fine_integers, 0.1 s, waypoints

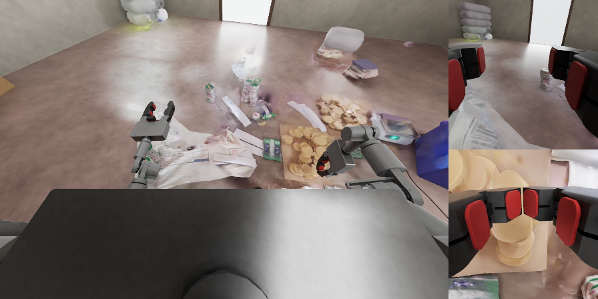R 482 -709 93, -1 -13 -99, -99 16 -1, 3. L 813 410 420, 100 0 -6, 0 -100 0, 106. Base. Camera 136 1 977, 51 0 -86, 0 -100 0
48191,-70920,9255,19743,-23141,1403,274,81329,40969,42009,-22781,11,-21559,10600,0,0,0

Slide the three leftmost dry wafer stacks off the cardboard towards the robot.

47505,-73437,7098,19743,-23141,1403,0,81335,40968,42032,-22833,-63,-21573,10600,-10,-5,0
